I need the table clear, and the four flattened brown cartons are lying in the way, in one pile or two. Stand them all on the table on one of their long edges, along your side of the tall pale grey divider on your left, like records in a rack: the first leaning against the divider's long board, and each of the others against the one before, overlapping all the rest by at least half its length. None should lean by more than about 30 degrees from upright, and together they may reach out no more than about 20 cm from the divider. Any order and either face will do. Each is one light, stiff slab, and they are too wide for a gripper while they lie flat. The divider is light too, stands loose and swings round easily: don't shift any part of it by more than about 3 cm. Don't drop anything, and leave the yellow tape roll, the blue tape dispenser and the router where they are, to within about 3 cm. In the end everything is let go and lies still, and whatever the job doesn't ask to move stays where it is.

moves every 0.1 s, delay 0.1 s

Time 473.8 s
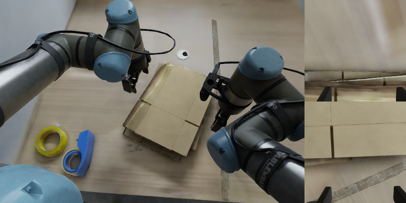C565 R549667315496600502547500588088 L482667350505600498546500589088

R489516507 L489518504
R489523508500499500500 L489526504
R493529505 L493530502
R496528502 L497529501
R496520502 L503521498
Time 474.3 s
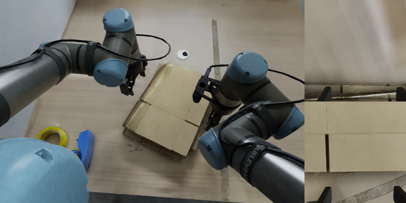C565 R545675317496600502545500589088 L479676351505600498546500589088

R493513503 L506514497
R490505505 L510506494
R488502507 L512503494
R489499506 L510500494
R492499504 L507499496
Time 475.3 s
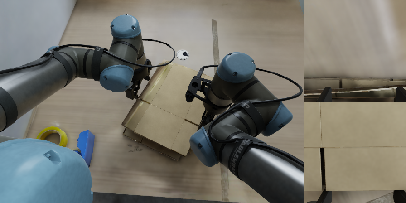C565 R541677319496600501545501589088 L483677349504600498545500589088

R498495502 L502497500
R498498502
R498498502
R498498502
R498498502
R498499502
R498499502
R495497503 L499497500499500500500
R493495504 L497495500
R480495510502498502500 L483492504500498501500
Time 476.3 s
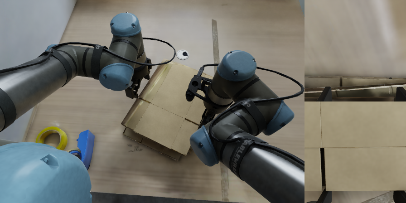C565 R541675319496600501545501589088 L483676349504600497545500589088

R468496515502497503500 L472490507501497502500
R448498524503495506500 L451484511502495505500
R437499528503494507500 L441480513503494507500
R427500533505493511500 L432471516504494510500
R424500534505493512500 L432466516505494511500
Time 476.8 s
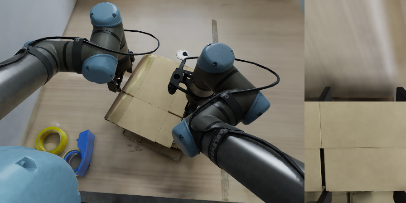C565 R526675326491600504540500592088 L467670353498600500540501592088

R421499535506492515500 L432459516505494513500
R420499535505492515500 L433458515506493514500
R419499535505492517500 L437457515505493516500
R418499535505492517500 L439459515505493516500
R418501535505492517500 L443463515504493516500
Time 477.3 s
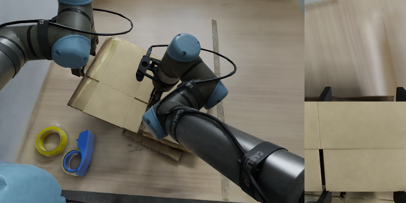C565 R489676343468594509529501596088 L432651361473596508529500596088

R418503534505492516500 L444467514504493515500
R419508533504492516500 L449473515503493516500
R419510533504492517500 L451478516503493516500
R420511533503493517500 L455482518502493516500
R419510533503493517500 L456484518502493516500
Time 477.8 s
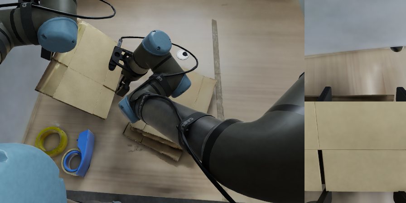C565 R454680359444583509517500599088 L407636369448585509518500598088

R420509532502495517500 L460485521502495516500
R419508532502496517500 L462486523502496516500
R423506530502498516500 L466488525502498515500
R427505528502498515500 L469490525501499514500
R439504522502499513500 L477494520501500511500
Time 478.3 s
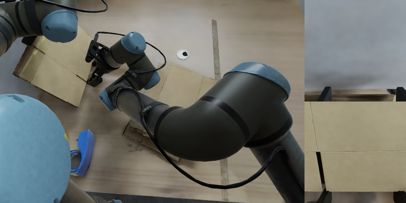C565 R420685374426566508511501599088 L389628379428569508511500599088

R448503516501499511500 L483496515500500508500
R465503508501500506500 L491499508500500504500
R474503504501499503500 L495499504
R486503501500500497500 L498498501499500498500
R491504500500499494500 L499496501499500497500
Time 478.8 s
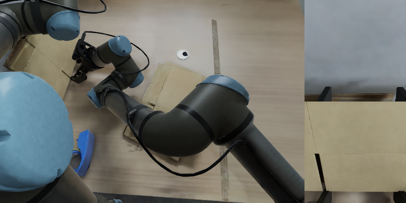C565 R402688380419558508510501599088 L384626384421561508511500599088

R497505499499500486500 L499494501499500494500
R500503500499500482500 L498494501500500494500
R502501500498500479500 L497495500500500492500
R502500500499500479500 L498497500500500493500
R501499500499500484500 L499498500500500494500
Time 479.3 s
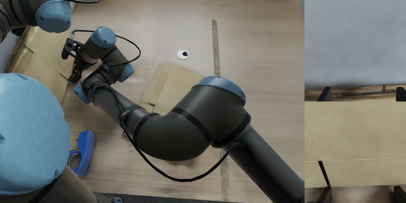C565 R402691380435576506510501599088 L383624384427568508511501599088

R500499500500500488500 L499499500500500496500
R500499501500500495500
R500502500 L499498500
R500502500
R500502500
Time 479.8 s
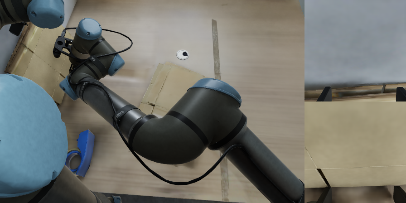C565 R402690380446584506510500599088 L383624384431572507511500599088

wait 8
R505498499 L503498500
R511496499499500499500 L507496500500500499500
R526490496499500498500 L516494498500500497500
R536483495500501497500 L523494497499500495500
R552483488500502496500 L534500493499501492500
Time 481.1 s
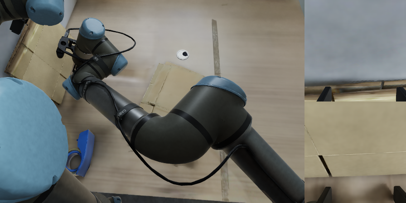C565 R408690379448585505511501599088 L386622383432573507511500599088

R561482484500502495500 L540506491499502491500
R571485477499503494500 L547517486499503489500
R574486474500503493500 L549525484498504489500
R576486471499504492500 L551531482498505488500
R576484471499504492500 L551532482498505488500
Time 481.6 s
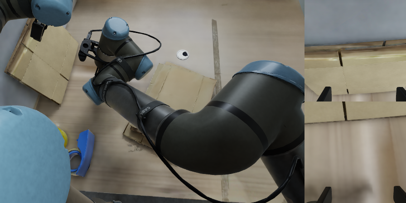C565 R437685369457590506515501599088 L405628378445583508515501599088

R576481470499505493500 L551532482498504488500
R576480470499505493500 L551532482498504488500
R576479470499504493500 L551531482498504488500
R575480471499504492500 L551531482497505488500
R577485470499504492500 L551531482497504488500
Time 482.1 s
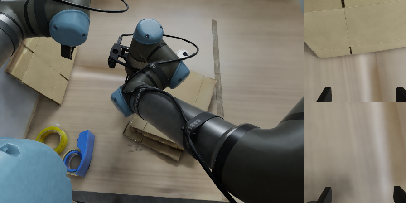C565 R471677355468595506522501598088 L427642370462592508522500598088

R576488470499504493500 L551532481497504488500
R578493469498504493500 L551532481497504488500
R577495469498504493500 L552532481497505488500
R578497469498505492500 L552531481496505488500
R578497469498504492500 L552533480496505488500
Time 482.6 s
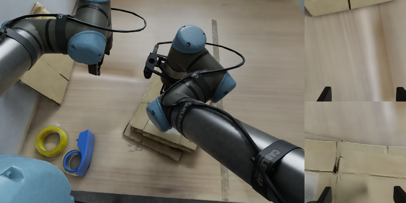C565 R506674341480598505528501596088 L450656361481598506528500596088

R578497469498504492500 L552533481496504488500
R577498469497504493500 L552533480496504488500
R569498471498504494500 L547530482496504490500
R562498475498504494500 L542527484496504491500
R544498482499502495500 L529520489497503494500
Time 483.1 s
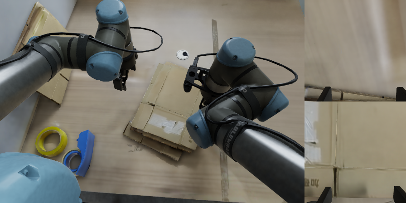C565 R540673327492600502535501594088 L473669353499600500535500594088

R531498488499502497500 L521514491498502495500
R514499494 L509507495
R507499497 L505505497
L501503499
L501502499
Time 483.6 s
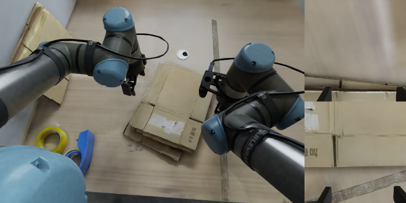C565 R550673323495600501537500593088 L479673351505600499537500593088

L501502499
L501502499
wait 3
R500504500 L500505499
R499509500 L499509500
R499519501 L499519500
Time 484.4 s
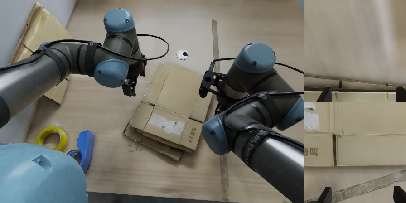C565 R550673323495600502537500593088 L480674351505600498537500593088

R499527501 L499526501
R498529501 L500529500
R498526501 L500526501
R494517502 L504516499
R492510503 L507509497
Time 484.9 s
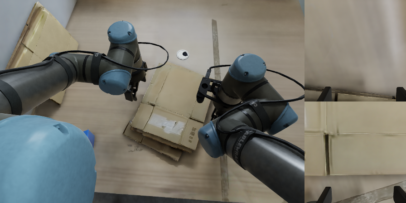C565 R550683323495600502537500593088 L480684351505600498537500593088

R488504504 L511502495
R487501505 L511502496
R489500504 L509500497
R493498503 L506499498
R496495502 L503493499
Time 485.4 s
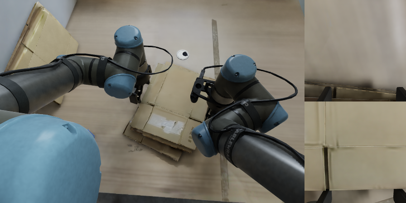C565 R546686325495600502537500593088 L484687349505600498537500593088

R496490502 L503488500
R496488502 L503486501
R496488502 L503488501
R496493501 L503493500
R496495501 L503496500
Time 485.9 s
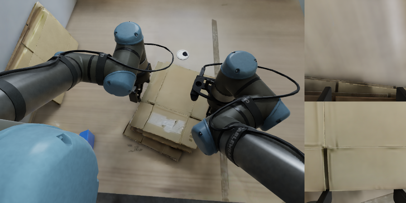C565 R546682325496600501537500593088 L484683349504600498537501593088

R496498501 L503498500
R496498501 L503498500
R496499501 L503498500
R496499501 L503498500
R496499501 L503498500
R496499501 L503498500
R494496502 L500496501
R492494503 L498493501
R479491508501499502500 L484487505500499501500
R468490513501498503500 L472482508501498502500
R448491521502496506500 L452475513502496505500
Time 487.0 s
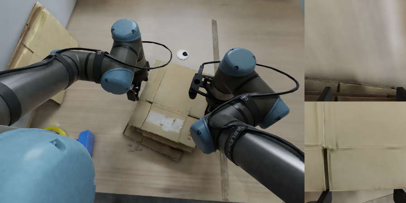C565 R542680326495600502536500593088 L480680350503600498536501593088

R438493525502495507500 L442470515503496506500
R426496529504495510500 L433464517503495510500
R424498530504495512500 L432460517504495512500
R421500531505495515500 L433456517505495514500
R419499532504494516500 L434455517505495515500
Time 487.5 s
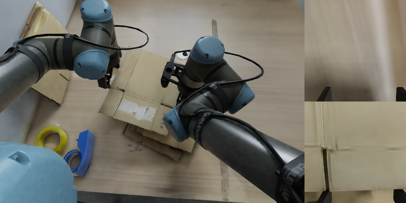C565 R515678338482598505530500595088 L452666357488599502529501596088

R418499532504494517500 L437455516504495516500
R417499532504494517500 L439456516504494516500
R418502531504494517500 L443460515504495516500
R418505531504494516500 L445464516504495516500
R418508530503494516500 L449470516503495516500
